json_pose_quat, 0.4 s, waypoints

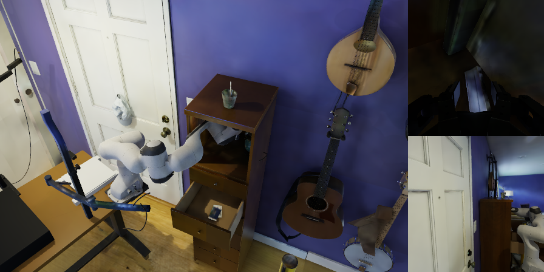R 339 567 -343, -45 53 -71, 39 84 38, 46. Camera 1179 -681 856, -50 59 -64, 77 64 -1
{"arm": {"position": [0.339, 0.567, -0.343], "rotation": [0.285, -0.138, -0.916, -0.248], "gripper": 0.046}}

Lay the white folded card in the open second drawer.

{"arm": {"position": [0.336, 0.572, -0.349], "rotation": [0.284, -0.142, -0.914, -0.251]}}
